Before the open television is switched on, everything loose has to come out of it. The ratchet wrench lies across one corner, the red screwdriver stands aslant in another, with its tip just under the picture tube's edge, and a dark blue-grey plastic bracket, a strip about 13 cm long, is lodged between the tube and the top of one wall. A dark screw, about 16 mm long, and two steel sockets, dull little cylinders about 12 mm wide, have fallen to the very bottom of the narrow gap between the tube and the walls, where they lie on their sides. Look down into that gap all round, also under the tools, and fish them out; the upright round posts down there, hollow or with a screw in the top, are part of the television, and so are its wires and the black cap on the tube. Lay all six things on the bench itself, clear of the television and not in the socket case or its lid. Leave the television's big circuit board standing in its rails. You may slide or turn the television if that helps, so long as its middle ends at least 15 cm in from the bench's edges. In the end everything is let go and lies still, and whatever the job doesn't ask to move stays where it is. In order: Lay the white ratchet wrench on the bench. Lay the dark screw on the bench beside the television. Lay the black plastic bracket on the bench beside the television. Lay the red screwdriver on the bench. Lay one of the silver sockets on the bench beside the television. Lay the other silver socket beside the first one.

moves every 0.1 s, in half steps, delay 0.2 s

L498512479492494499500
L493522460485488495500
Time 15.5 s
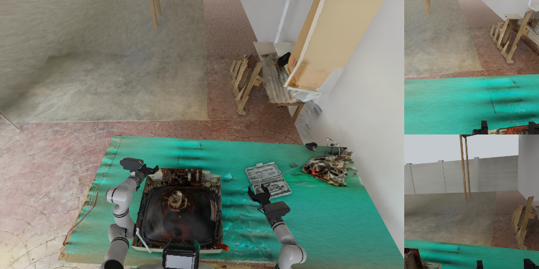C549 R572738368478528594598503522062e569754262 L436741398516560578598497482062e422739314

L494530446479484494492
L491534439475480493492e478486508
L495522460484488497495e467488504
L482518462484488499494
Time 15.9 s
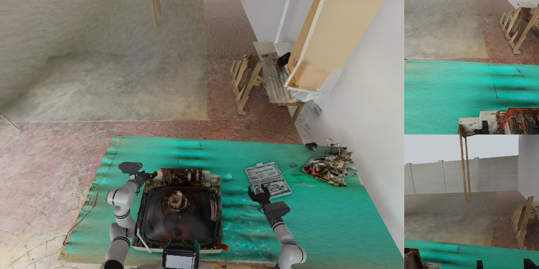C549 R572738368478528594598503522062e569754262 L435746389511569571599491493058e423738315

L488528445477482494495
L493520460484488497500
L487520461486490499494
L488528445479482494494
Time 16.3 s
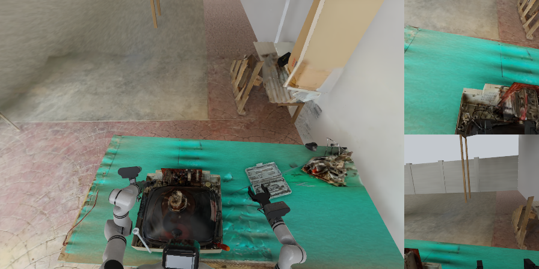C549 R572738368478528594598503522062e569754262 L434752379506579561599488506051e415734316

L479518462484488499500e434464496
L482518462486488499494
L485528447478482496495
L489520459484490497500e460472495
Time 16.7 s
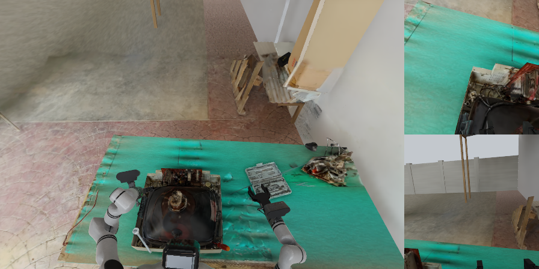C549 R572738368478528594598503522062e569754262 L432757370503586551597485519044e403728315

L487518459484490497494
L488528445478482496494
L489522457482488497500
L489520459482488497494
